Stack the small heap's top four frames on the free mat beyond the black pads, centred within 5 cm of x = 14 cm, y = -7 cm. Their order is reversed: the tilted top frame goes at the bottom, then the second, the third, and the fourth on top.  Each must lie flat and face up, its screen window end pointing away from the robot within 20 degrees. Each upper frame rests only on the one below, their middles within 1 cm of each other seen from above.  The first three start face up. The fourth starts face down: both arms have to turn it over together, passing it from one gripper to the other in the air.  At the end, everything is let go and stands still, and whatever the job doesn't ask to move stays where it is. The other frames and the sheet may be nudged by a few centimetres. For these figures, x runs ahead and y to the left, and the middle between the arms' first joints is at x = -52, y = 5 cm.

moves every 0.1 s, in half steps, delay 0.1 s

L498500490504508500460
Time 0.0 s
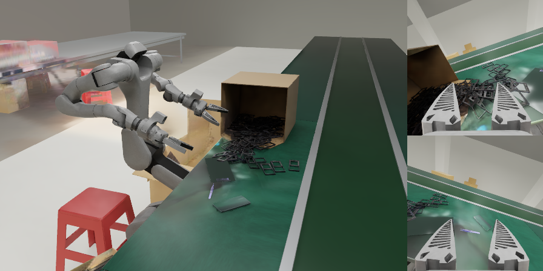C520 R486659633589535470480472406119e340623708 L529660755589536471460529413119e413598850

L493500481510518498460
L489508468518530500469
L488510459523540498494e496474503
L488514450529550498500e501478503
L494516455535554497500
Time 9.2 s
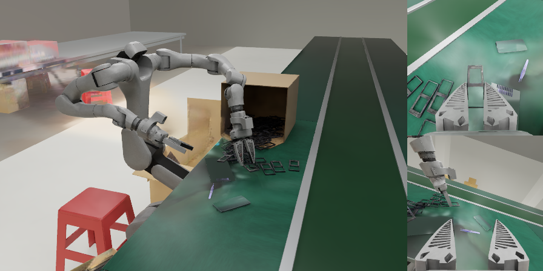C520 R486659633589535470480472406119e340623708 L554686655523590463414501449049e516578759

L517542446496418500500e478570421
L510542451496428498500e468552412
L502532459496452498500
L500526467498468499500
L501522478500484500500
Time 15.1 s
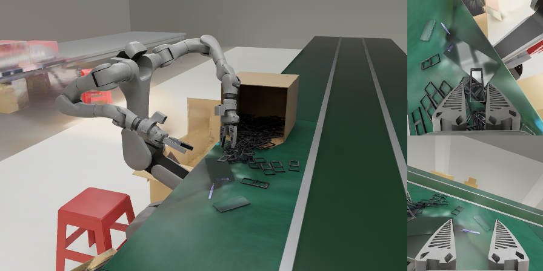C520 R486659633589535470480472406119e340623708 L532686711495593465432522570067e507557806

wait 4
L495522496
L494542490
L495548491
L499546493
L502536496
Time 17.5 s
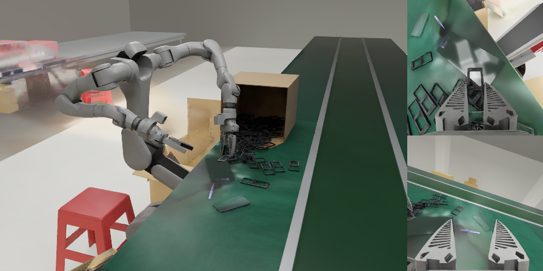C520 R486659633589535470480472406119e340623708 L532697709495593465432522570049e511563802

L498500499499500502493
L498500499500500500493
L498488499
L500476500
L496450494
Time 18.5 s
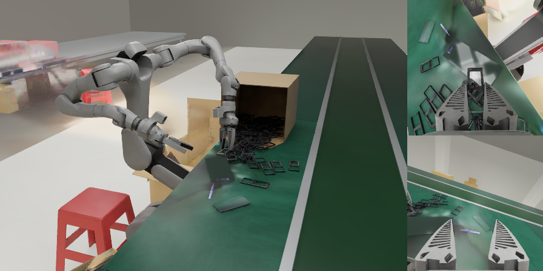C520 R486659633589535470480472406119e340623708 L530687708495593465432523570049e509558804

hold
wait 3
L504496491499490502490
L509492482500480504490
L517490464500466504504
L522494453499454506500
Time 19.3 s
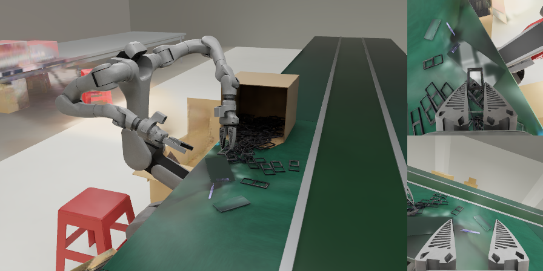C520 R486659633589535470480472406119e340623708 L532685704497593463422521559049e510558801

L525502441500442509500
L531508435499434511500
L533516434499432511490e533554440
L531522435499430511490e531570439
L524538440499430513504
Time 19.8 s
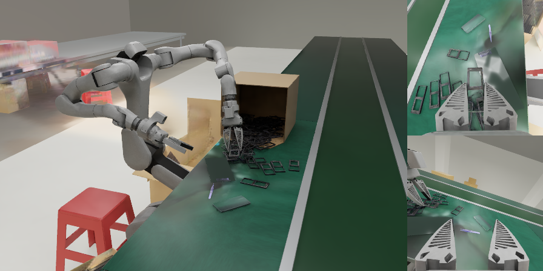C520 R486659633589535470480472406119e340623708 L541682685512592462401514503049e515564788

L524536436496432509500
L529530430495430506500
L532526422491428505490
L534522419489426504490
L531522420489428504504
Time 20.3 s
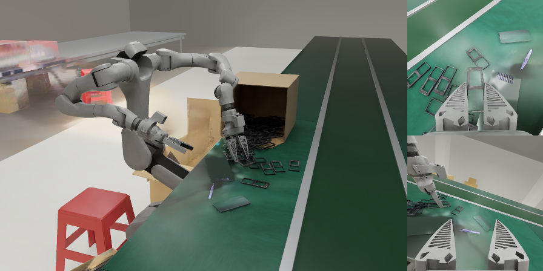C520 R486659633589535470480472406119e340623708 L548687669526591467415506448049e518576772

L527518429490438502500
L521518437491446500490
L514514451494458499490
L520500458495466497504e476466425
L522490466495480496500
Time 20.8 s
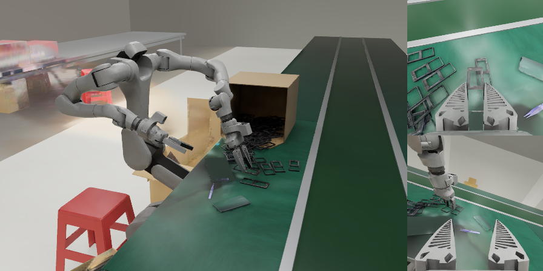C520 R486659633589535470480472406119e340623708 L553692655538590478449500414049e515582753

L519490469495492496490
L509500486e491484478
L504502495500498500504e493484486
L507490494
L505496498501500498490
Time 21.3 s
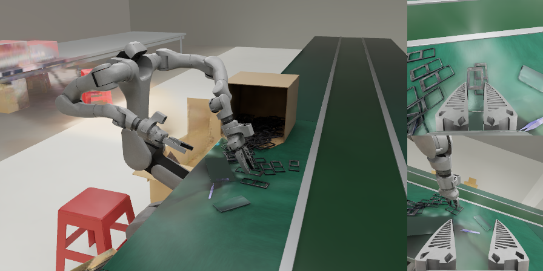C520 R486659633589535470480472406119e340623708 L555691651541589478454499411049e513577745

hold
L504498502500500500504
hold
L502500501500500500490
hold
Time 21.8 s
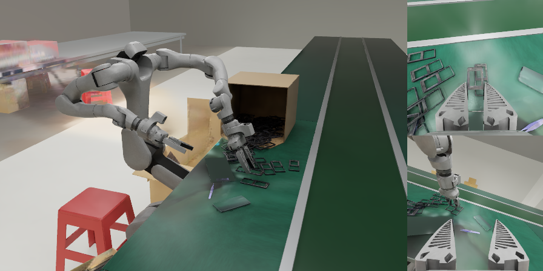C520 R486659633589535470480472406119e340623708 L556691651541589478454500411049e512577745

L498500499500500500504
hold
L500500500500500500490
L509504486
L515506472500500500504
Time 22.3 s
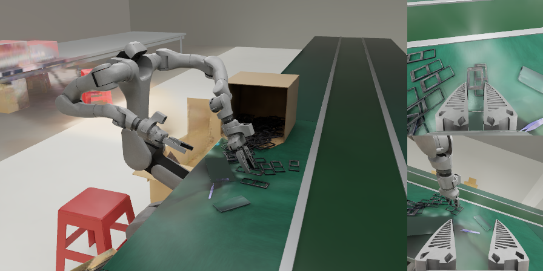C520 R486659633589535470480472406119e340623708 L557691650541589478454500411049e511577743

L515518463
L514528460500502500490e465504439
L511534472e467502444
L509518476500502500504
L502516486
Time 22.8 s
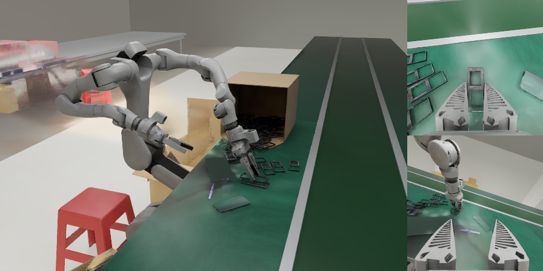C520 R486659633589535470480472406119e340623708 L561696643541589478453500412049e506579733

L498520495
L496518498500500500490
L500512500
L503506499500500500504e493494492
Le493492492
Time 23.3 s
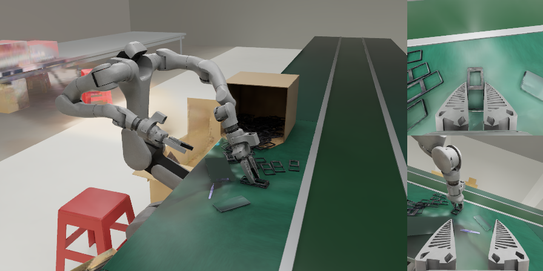C520 R486659633589535470480472406119e340623708 L560700642540589479453500412049e504581731

L503494495
L502496496498500499490
hold
L501498498498500499504
L503498499
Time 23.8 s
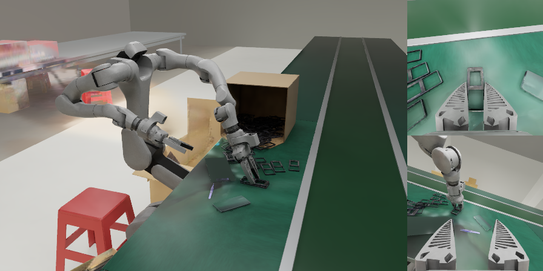C520 R486659633589535470480472406119e340623708 L560700642540589478453499412049e503580730

L502500501
L502500501501500498490
hold
L500500500500500500504
hold
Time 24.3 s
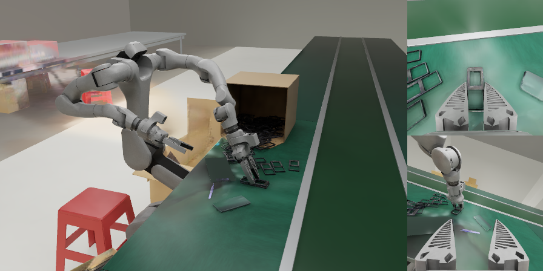C520 R486659633589535470480472406119e340623708 L560699641540589478453499412049e503580730

hold
L499500502500500500490
hold
L502500501500500500504
hold
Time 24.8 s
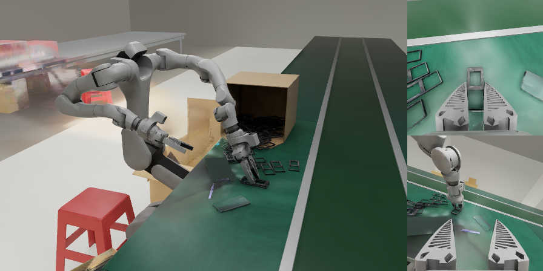C520 R486659633589535470480472406119e340623708 L560699642540589478453499412049e504580730

hold
L498502499502500501490
hold
L496502500500500500504
L496502503
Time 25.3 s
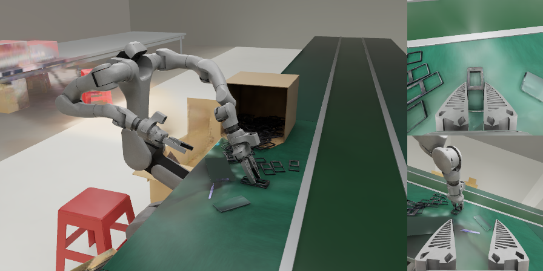C520 R486659633589535470480472406119e340623708 L560699642540589478453499412049e503580730

hold
L502500501500500500520
L503500499500500500520
L498500499500500500514
hold
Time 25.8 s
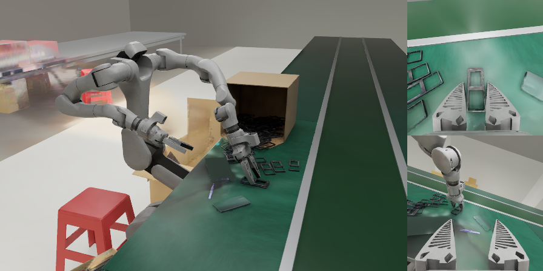C520 R486659633589535470480472406119e340623708 L561699642541589478454499411066e503580730

hold
hold
hold
L499486502
L497474501
L490458517500506500500
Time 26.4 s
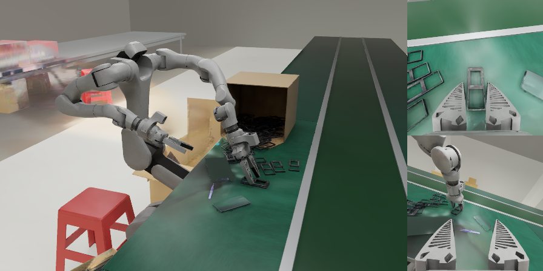C520 R486659633589535470480472406119e340623708 L560698642540589478453500412067e505577734

L486450535500512500500
L481450573501526498500
L476456602501540494500e543416624
L470468625501546494500e535424647
L467466626500548496500
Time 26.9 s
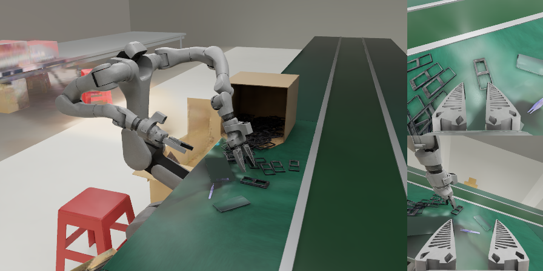C520 R486659633589535470480472406119e340623708 L553689662536588469431503428067e512564756

L464480633500548496500
L463484635500550496500
L460486636499550497500e480494674
L464486633499548497500e463510677
L465498625499540497500
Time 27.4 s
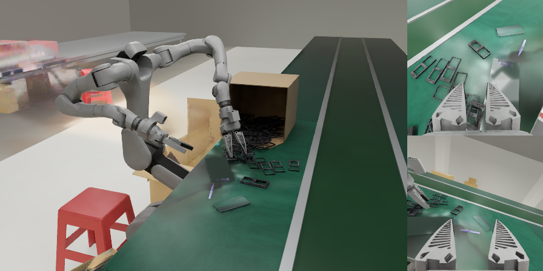C520 R486659633589535470480472406119e340623708 L542687695522587456406507468067e511557793

L469498607499534497500
L479492578496526498500
L486492562496520498500
L493492539498514499500
L497492521498508499500
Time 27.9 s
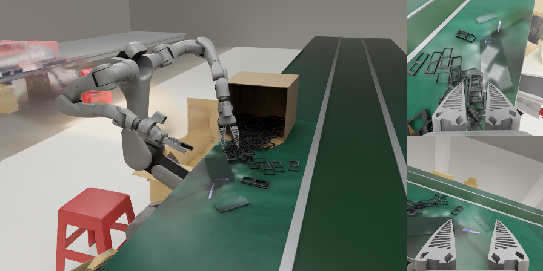C520 R486659633589535470480472406119e340623708 L536688715512587452401508491067e501561817

L500494509
L499496502
hold
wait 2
L502516492
L502536486
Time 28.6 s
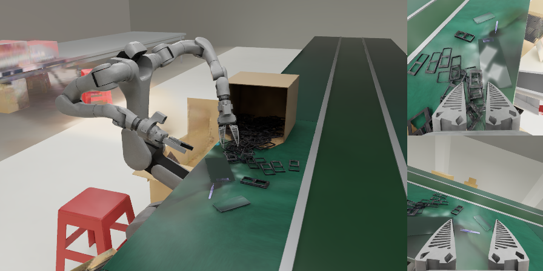C520 R486659633589535470480472406119e340623708 L536688716511586451401509493067e500562819

L504544486
L499542488
L499534493
L500526496
L502516496
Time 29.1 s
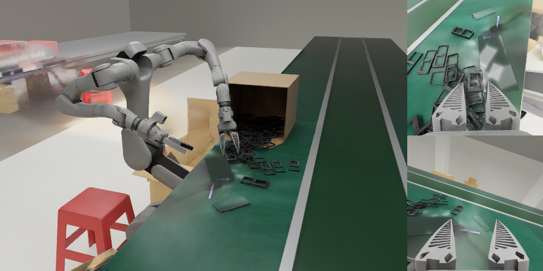C520 R486659633589535470480472406119e340623708 L537697713511586451401509493067e504564814

L503510499
L502506501
hold
hold
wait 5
L501500498501500498474
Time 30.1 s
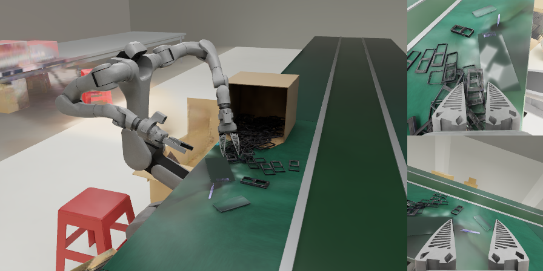C520 R486659633589535470480472406119e340623708 L537698713511586451401509493067e505565813

L501500498501500498474
L496500500502500501490
L497500501502500501494
L497500501500500500494
L500500500500500500494
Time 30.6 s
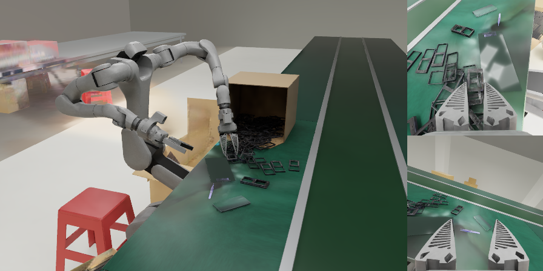C520 R486659633589535470480472406119e340623708 L537698713512587451401509493048e505565813

L500498500500500500504
L500494500
L505492456
L507494410
L502484417
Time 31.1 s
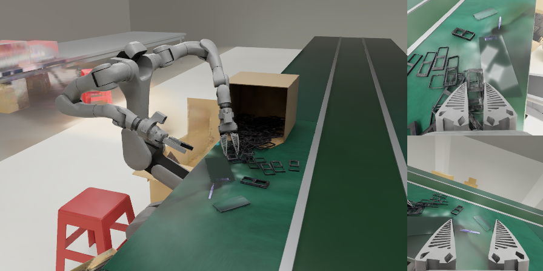C520 R486659633589535470480472406119e340623708 L539696704513586451401510492048e507563809

L494468442
L501460470e501488489
L508458484e496490505
L497484501
L495496502
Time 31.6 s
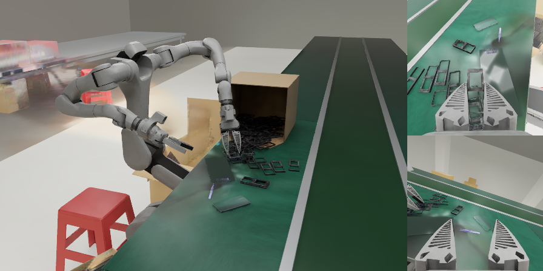C520 R486659633589535470480472406119e340623708 L539688696512586451401510493048e511560801

hold
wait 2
L504494486499492502500
L510488474501482503500
L522488453502468501500
L527492438501458503500
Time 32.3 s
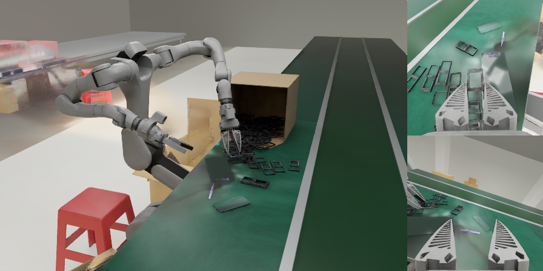C520 R486659633589535470480472406119e340623708 L541685690517586453403508479048e512560794

L529502419502446505500
L535506402500438504500
L535516393500436504500e522552373
L533522392497436505500e508560365
L523532409497442505500
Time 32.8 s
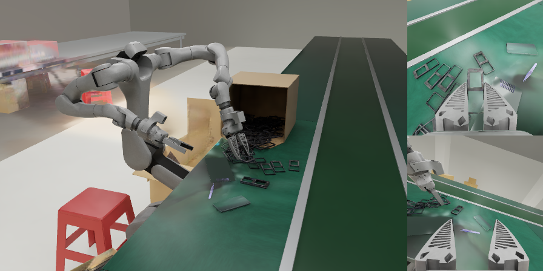C520 R486659633589535470480472406119e340623708 L551685667536588467428503430048e516566769

L520524416498450504500
L515520434498462504500
L512516446498468504500e469508410
L508512464499482502500e472492432
L514496467497494496500
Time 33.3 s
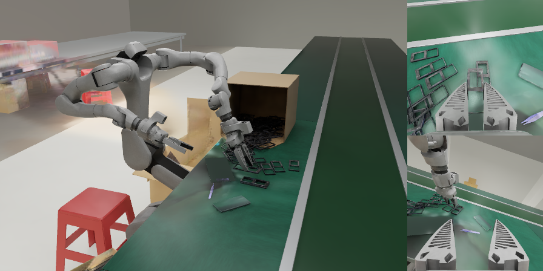C520 R486659633589535470480472406119e340623708 L555689652541589479454500411048e513573747

L508496484
L504500495e493494488
Le495494491
L504494495
L505498498
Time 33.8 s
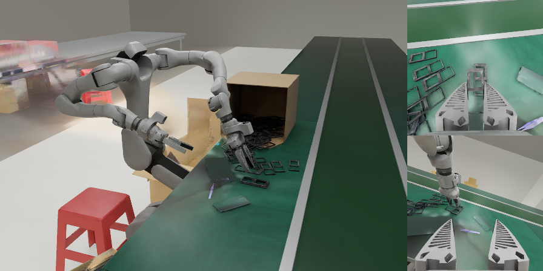C520 R486659633589535470480472406119e340623708 L555689651542588479455500411048e511571742

L504498500
hold
hold
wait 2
L509504486
L518508471
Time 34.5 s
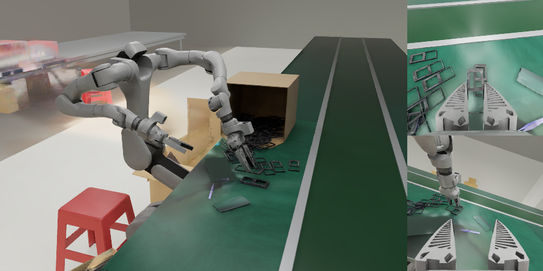C520 R486659633589535470480472406119e340623708 L556689650543588478455500411048e510571741

L519522465e470510446
L515530463502504501500e466516442
L513524468
L505530480
L500530491
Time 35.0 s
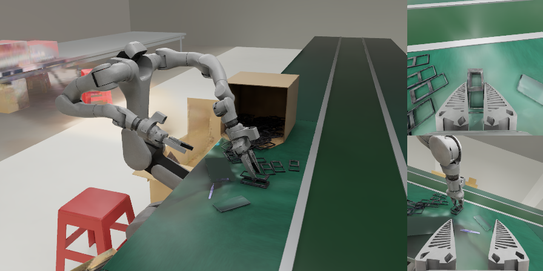C520 R486659633589535470480472406119e340623708 L561693642542588478455500411048e504575732

L497524496
L497518501
L499514502
L499508502
L497506501
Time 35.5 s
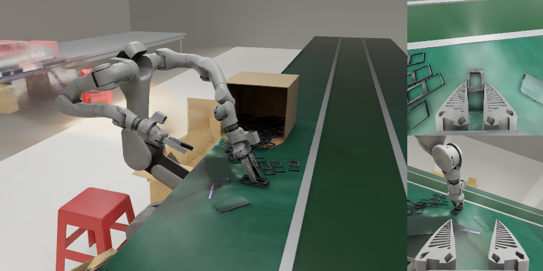C520 R486659633589535470480472406119e340623708 L562697641542588478455500411048e503578729

L497504501
L499504502
L499504502
L499504502
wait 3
L499502502500500500521
L499500502500500500521
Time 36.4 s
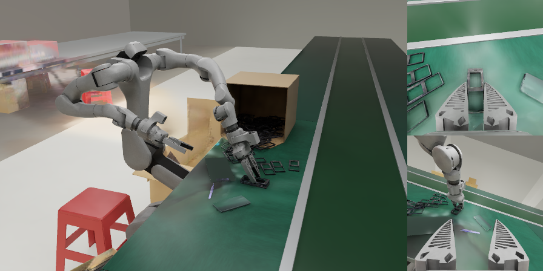C520 R486659633589535470480472406119e340623708 L561698641542588478454500411052e503578729

L500500500500500500514
hold
hold
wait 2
L497486501
L495474502
